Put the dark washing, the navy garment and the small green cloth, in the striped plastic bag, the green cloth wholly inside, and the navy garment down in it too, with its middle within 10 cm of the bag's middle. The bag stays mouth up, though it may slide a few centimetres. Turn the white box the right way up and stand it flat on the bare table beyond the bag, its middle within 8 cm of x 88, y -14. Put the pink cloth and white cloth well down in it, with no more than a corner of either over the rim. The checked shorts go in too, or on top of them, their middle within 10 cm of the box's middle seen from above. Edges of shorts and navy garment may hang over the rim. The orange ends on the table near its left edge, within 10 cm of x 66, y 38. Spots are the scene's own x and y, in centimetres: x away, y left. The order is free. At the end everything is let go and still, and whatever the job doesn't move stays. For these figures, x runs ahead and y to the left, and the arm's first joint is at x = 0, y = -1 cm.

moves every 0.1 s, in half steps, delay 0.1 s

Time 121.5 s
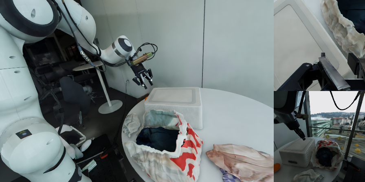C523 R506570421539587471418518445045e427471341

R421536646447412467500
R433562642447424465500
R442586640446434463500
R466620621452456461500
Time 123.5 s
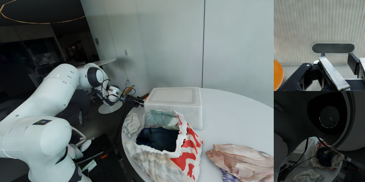C523 R494623456586530459457500410045e422528392

R502502501
R504502501
hold
hold
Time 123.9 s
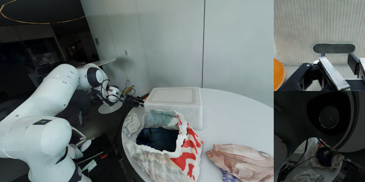C523 R494622457587529460458501409045e422528392

hold
hold
hold
hold
hold
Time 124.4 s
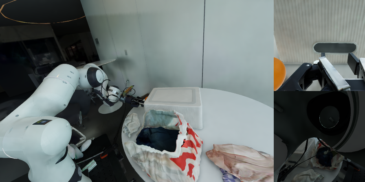C523 R494623457587529461459501409045e422528392

hold
R513502488
R525504479
R538506471
R544508465
R543506468
R538504471
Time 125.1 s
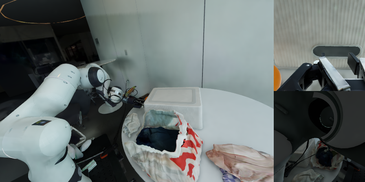C523 R500625454587529460458500409045e424528391

R533502475
R529502476
R529502476
R529504478
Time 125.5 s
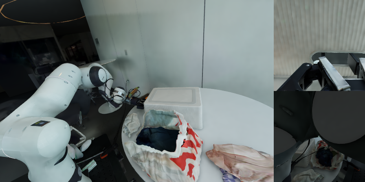C523 R506627451587530460458499409045e427528391

R527504478
R525502479
R514500484502500499540
R506498490501500498540
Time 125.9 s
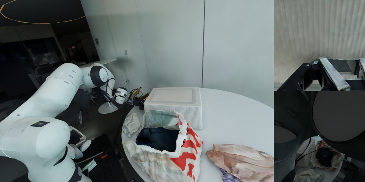C523 R511628448587530460458499409047e429528390

R498494494503500497539
R495494497503500497529
R495494497504500499520
R495494497504500499518
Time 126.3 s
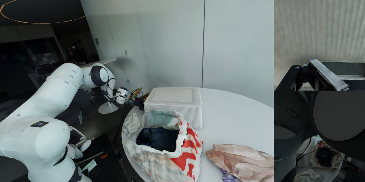C523 R512628448587529460458499409070e430528390

R495494497504500499518
R495494497504500499518
R495494497501500498518
R497494497501500498518
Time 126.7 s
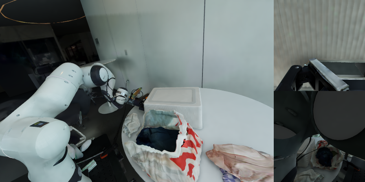C523 R512628448587530460459499409070e430527390

R498494499501500498518
R498496499502500499518
R498496501500502500518
R498496501500502500518
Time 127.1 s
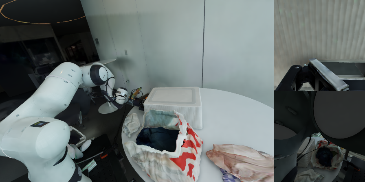C523 R512628447587530461459500409070e430527390

R500498500500500500518
R500498500500500500518
R504476499501500504518
R508454498502500508518
R515412494504500514518
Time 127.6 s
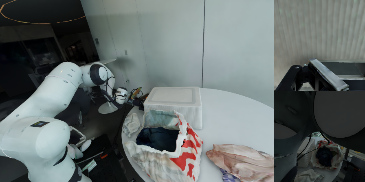C523 R512627447587530461459501409070e430525389

R524378489508500521518
R535356482507500527518
R539348475509500533518
R541350468509500535518
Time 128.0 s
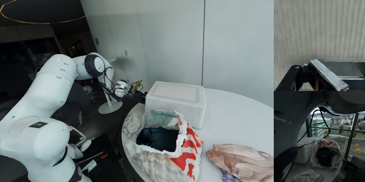C523 R516610448585536462458503409070e431512384

R543356466510500537518
R546364463510498539518
R548368464511498541518
R553374465514496546518
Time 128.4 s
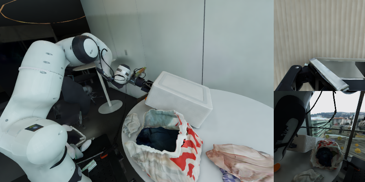C523 R524587444578551464457503410070e435494371

R556378468518496551518
R553390475521494554518
R551398482523494556518
R545414492524494558518
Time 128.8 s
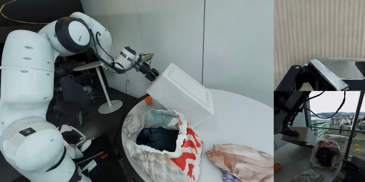C523 R532569438564571469456502410070e438484358

R542426503524492560518
R538442510526490559518
R535452513524490558518
R529458517524492558518
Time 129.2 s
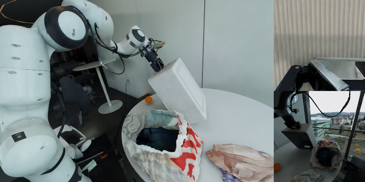C523 R538557434542589480455502411070e442481351

R525464524526494559518
R524464535528502557518
R526462541532510556518
R529470540530530544518
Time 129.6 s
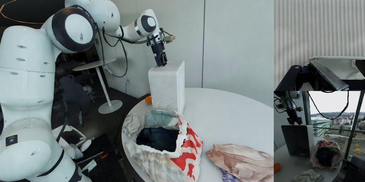C523 R539550433516598491451499413070e449484350

R533476537528544534518
R538484527525564522518
R538490519521576517518
R539494508518590512518
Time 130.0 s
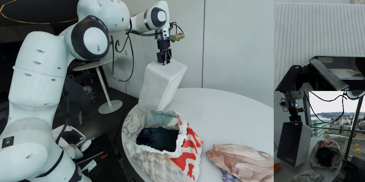C523 R541548434499600500430500428070e456491352

R541492499515602508518
R550490493516614504518
R555490489515622500518
R559490482514626498518
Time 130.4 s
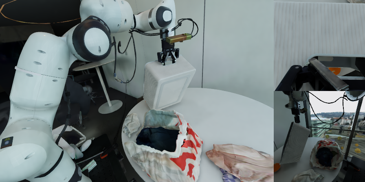C523 R546548433498600505403499475070e458492351

R559488472514628496518
R560488467513628494518
R559486463511628495518
R560486461511628493518
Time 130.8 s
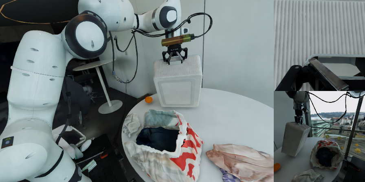C523 R555548427505600508409501541070e457490349

R564486460511628493518
R568488459510628491518
R573488455508628490518
R575492455507624488518
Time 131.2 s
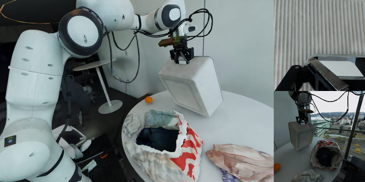C523 R564548418512599504456502590070e456489348

R580498458505620486518
R578502468500602485518
R575504478498588486518
R561504490497562488518
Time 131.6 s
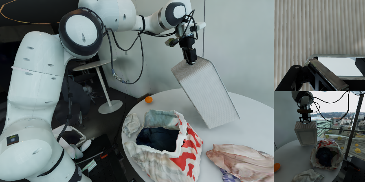C523 R572548409516599497516500599070e458490349

R547500498495544491518
R533496506496522493518
R524492512497508495518
R518490514497500495518
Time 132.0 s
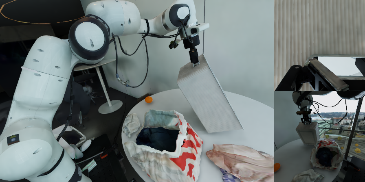C523 R577550406517598493541500591070e461495351

R514488513495496497518
R513490511495496497518
R513492511495496497518
R514490513497494495518
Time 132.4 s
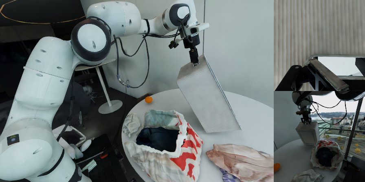C523 R577550406516598492542501591070e462496352

R514486515498494494518
R509480512501494496518
R506480507501496498518
R502484501502498499518
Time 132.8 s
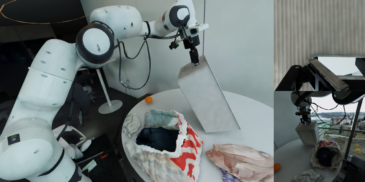C523 R579550408518598490541501591070e463499354

R501490498502498499518
R499498498502500499518
R499502498502500501518
R498504499502500501518
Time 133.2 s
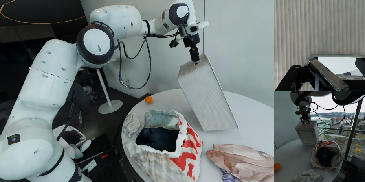C523 R579548408519598490540501592070e463499354

R498504499502500501518
R483512507498500492518
R466522513493500483518
R444528521489500474518
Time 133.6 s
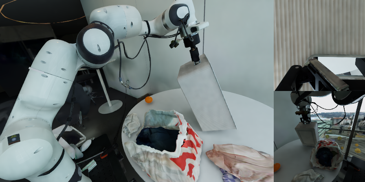C523 R579549409520597491540501592070e462498354

R419526524485502469518
R395530526485502469518
R384532523487502468518
R372538524487500466518
